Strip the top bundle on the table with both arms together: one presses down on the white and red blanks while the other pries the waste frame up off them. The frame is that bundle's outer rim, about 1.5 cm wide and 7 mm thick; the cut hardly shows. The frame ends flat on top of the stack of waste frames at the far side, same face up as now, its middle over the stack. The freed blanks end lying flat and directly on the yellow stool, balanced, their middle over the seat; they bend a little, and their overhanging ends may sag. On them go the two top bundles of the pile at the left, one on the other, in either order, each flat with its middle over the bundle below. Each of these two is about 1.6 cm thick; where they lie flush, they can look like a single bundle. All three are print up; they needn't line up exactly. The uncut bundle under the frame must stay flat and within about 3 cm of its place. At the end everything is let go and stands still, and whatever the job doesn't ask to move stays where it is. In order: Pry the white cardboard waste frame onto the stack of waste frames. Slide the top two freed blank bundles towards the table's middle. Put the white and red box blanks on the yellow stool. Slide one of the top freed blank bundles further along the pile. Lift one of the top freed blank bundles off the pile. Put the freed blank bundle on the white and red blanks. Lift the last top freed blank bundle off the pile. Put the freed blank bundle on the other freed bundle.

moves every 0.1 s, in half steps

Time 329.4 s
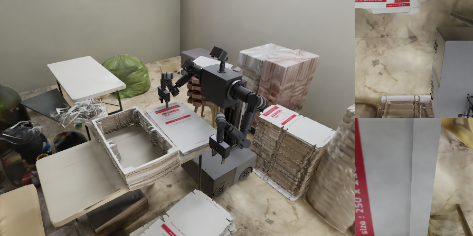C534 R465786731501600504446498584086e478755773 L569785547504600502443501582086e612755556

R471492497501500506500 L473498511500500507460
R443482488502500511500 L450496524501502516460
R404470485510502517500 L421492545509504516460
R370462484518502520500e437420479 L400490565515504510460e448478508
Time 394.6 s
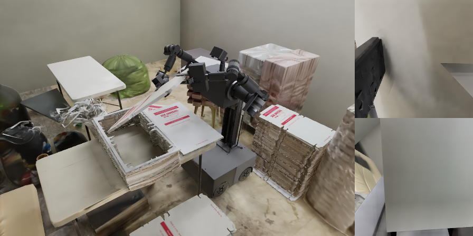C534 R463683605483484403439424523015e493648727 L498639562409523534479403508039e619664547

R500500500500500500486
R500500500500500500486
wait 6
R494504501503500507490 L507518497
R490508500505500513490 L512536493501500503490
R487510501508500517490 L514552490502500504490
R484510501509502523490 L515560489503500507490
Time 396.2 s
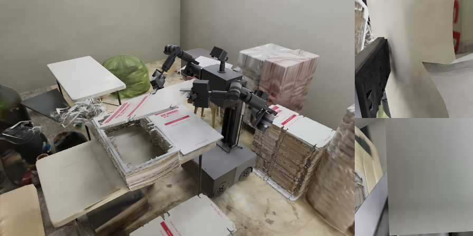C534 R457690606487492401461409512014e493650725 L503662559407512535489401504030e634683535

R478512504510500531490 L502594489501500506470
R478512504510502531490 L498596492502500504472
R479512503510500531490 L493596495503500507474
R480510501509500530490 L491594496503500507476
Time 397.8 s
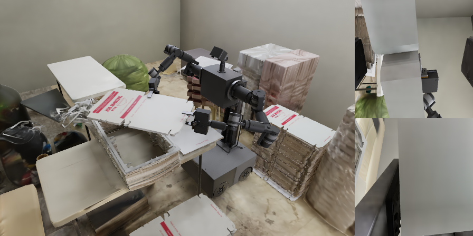C534 R448698607488503401499400497016e494652721 L507701554406499534502400502064e645713533

L577514475
L576512477
L543512491
L509512501
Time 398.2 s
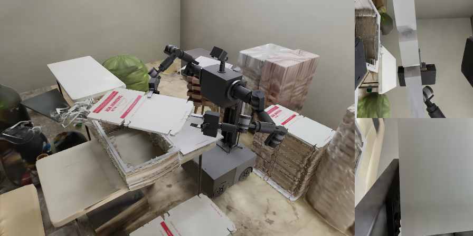C534 R448698607488503401499400497016e494652721 L519701549406499534502400502064e656715535

L501510506
L501510506
L500510507
L500510507
L501506503
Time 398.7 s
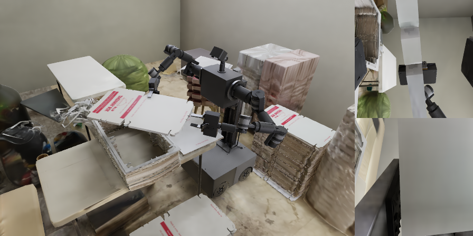C534 R448698607488503401499400497017e494652721 L519702549406499534501400502064e656715535

hold
hold
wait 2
R486500520
R473502540500502500490
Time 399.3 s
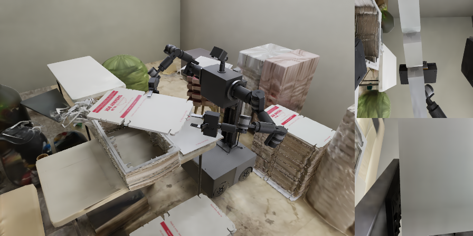C534 R446698610488503401500400497017e493652723 L519702550406500535501400501064e656715535

R452504567500506500490
R439506589500508500490
R430508610500512500490
R427508624500514500490
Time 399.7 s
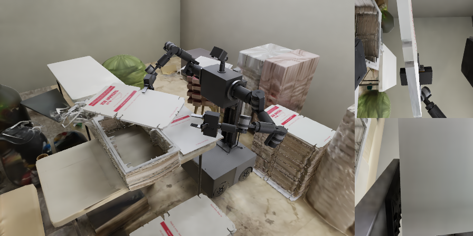C534 R433699631481503402499400497017e488649733 L519702550406500535501400501064e656715535

R430508631500514500490
R436508633500514500490
R441510636500516500490
R442510637500518500490
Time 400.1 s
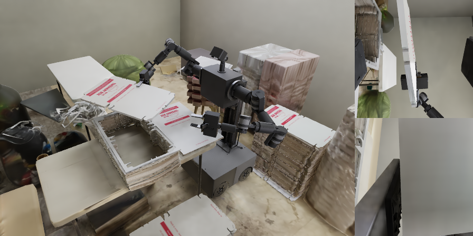C534 R418702660469504405499400497017e484647748 L519702550406500535501400501064e656715535

R447510638498518499490
R453512640499518497490
R457512640501520498490
R459512642500522500490
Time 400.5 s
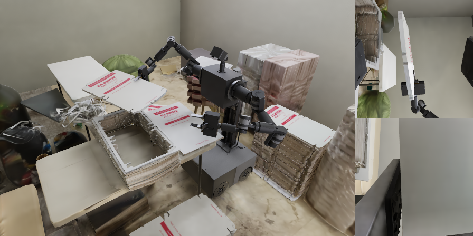C534 R408704691455504411498400496017e483646764 L519702550406500535501400501064e656715535

R463512642500522500490
R468514643500520500490
R475520643498522499490e509512579
R479524643498522499490
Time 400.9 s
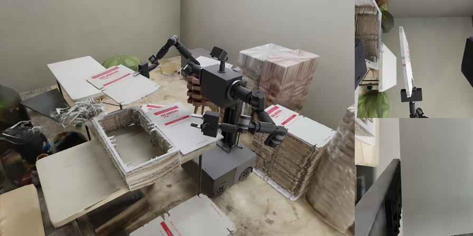C534 R401708723441504419497400497017e484648780 L519702550406500535501400501064e656715535

R487528644499522497490
R492532642501524498490
R502538639500524500490
R507546638500526500490
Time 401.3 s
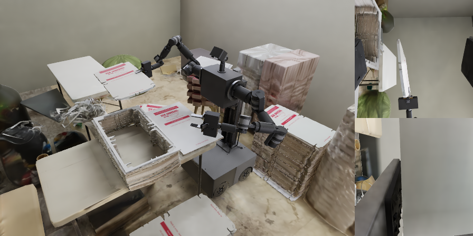C534 R400716755427505432496400497017e486653794 L519702550406500535501400501064e656715535

R517554635499526497490
R526558632499526497490
R539566624499524497490
R548570618501524498490
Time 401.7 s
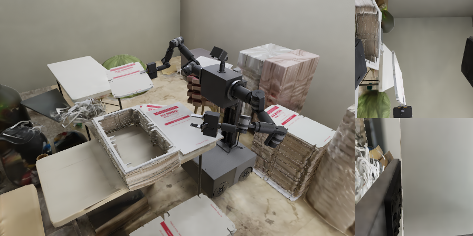C534 R407730784415507448494400497017e487662806 L519702550406500535501400501064e656715535

R557578607499526497490
R562584601499526497490
R564594590499526497490
R566602581499526497490
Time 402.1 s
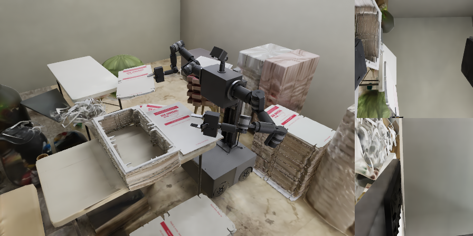C534 R420749805406508466492400498017e488677817 L519702550406500535501400501064e656715535

R564612566498526496490
R563622553498528496490
R560630529498526496490
R556636510497526498490
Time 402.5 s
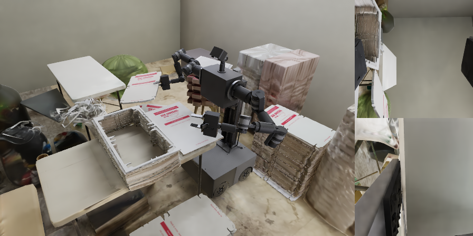C534 R433776816402511486489401500018e493703826 L519702550406500535501400501064e656715535

R548638487497524498490
R542636471497522498490
R543632452497520498490
R544630443497520498490
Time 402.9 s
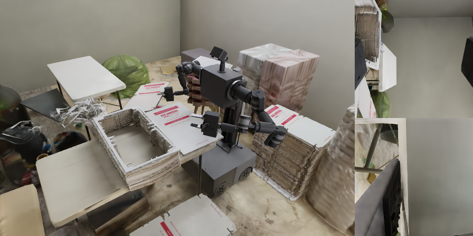C534 R443806809401512503488401502018e503733824 L519702550406500535501400501064e656715535

R551618426498514496490
R558606411498510496490
R563568390497500498490
R566532378496492495490
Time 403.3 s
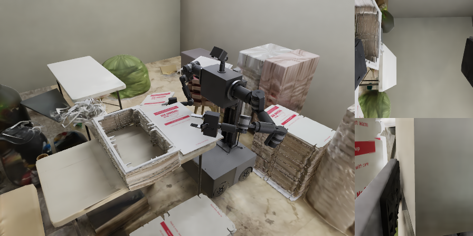C534 R455825789401515508485401503020e511755811 L519702550406500535501400501064e656715535

R556518390496488495481e511542456
R547514411497488498481e505534460
R530516438498492499481
R520520460498494499490
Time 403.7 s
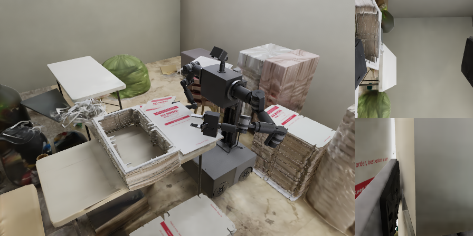C534 R463829772402518501482402504020e514762803 L519702550406500535501400501064e656715535

R511524476
R507526486
R504512491
R503500495
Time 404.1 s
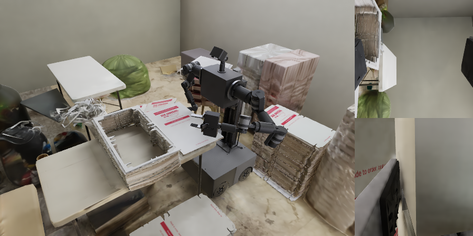C534 R464833770402518501482402505020e516765800 L519702550406500535501400501064e656715535

R502498497
R502498497
R502498497
R502498497
hold
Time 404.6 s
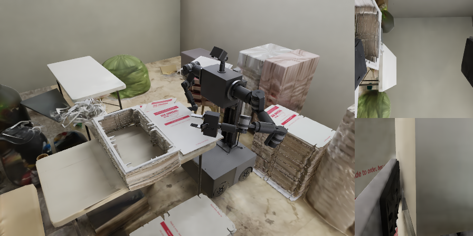C534 R465833770402518500483402504020e516765800 L519702550406500535501400501064e656715535

hold
hold
hold
R504524498501498496527
R508548496502498489527
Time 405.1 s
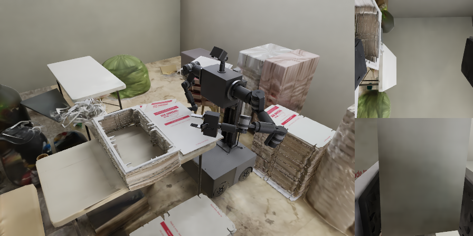C534 R465835770402519499481402501040e516766799 L519702550406500535501400501064e656715535

R511564495499500484513
R509570497499502484500
R508572496499502484519
R507570497499500484519
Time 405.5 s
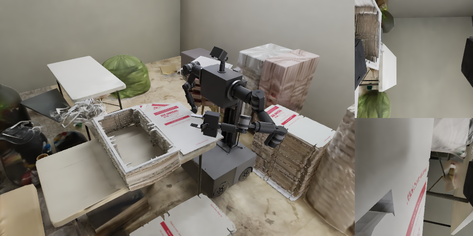C534 R466850769404529500471404500065e519769795 L519702550406500535501400501064e656715535

R506560499499500484500
R504550498499500487500
R503542499497500491500
R503536499497502491500
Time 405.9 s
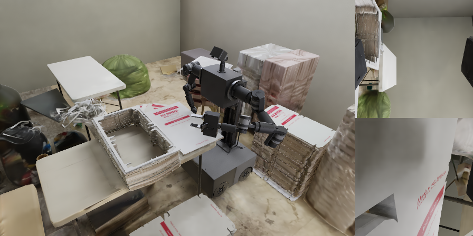C534 R466858770406535499465406498067e520770792 L519702550406500535501400501064e656715535

R530522499497502493500
R557508498
R576508499
R582508500
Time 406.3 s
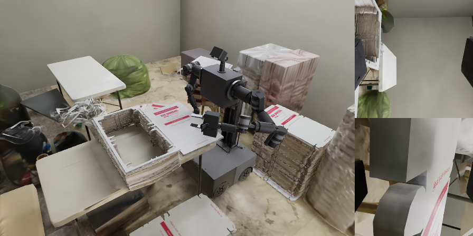C534 R476859769407536499464407498067e526772790 L519702550406500535501400501064e656715535

R582506500
R582506500
R573506499
R566506499
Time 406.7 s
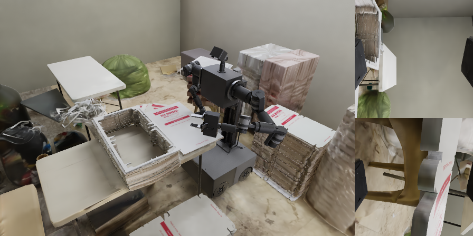C534 R492859769407536499464407498067e536773787 L519702550406500535501400501064e656715535

R539506500
R513508499
R503506499
R504506501
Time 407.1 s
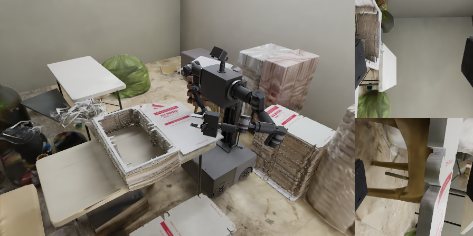C534 R495860769407536499464407498067e540773786 L519702550406500535501400501064e656715535

R504506501
R504506501
hold
hold
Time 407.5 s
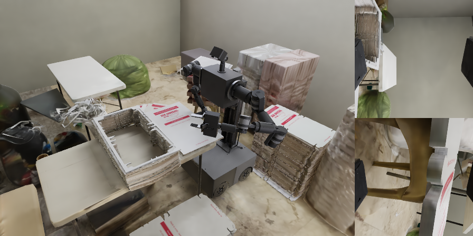C534 R496860769407537499463407499067e540773786 L519702550406500535501400501064e656715535

hold
hold
hold
hold
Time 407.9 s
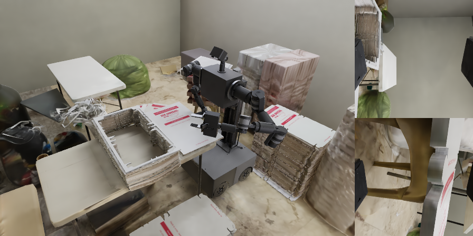C534 R496860769407537499463407499067e540773786 L519702550406500535501400501064e656715535

hold
hold
hold
hold
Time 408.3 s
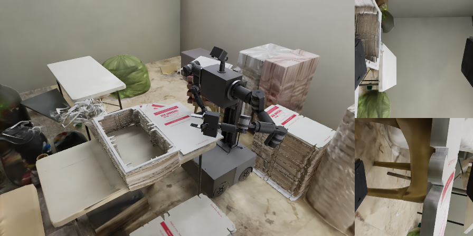C534 R496860769407537499463407499067e540773786 L519702550406500535501400501064e656715535

hold
hold
hold
hold
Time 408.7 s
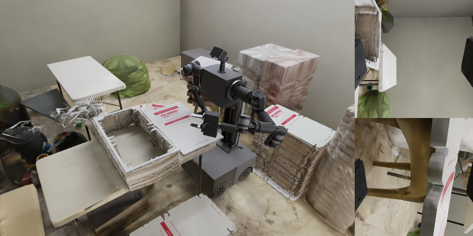C534 R496860769407537499463407499067e540773786 L519702550406500535501400501064e656715535

done
